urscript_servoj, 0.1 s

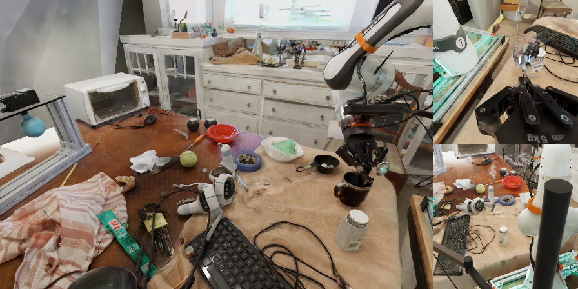R joints -18 10 -16 -138 26 95 15, 281 -60 129, -39 75 -54, 90 44 -3, 8. Camera 380 533 506, 46 -72 -52, -85 -53 -1
servoj([-0.3185, 0.1829, -0.2721, -2.4049, 0.4508, 1.6566, 0.2609])
rq_move(233)

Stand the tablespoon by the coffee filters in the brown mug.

servoj([-0.3285, 0.1826, -0.2707, -2.4039, 0.4535, 1.6634, 0.2580])
rq_move(254)
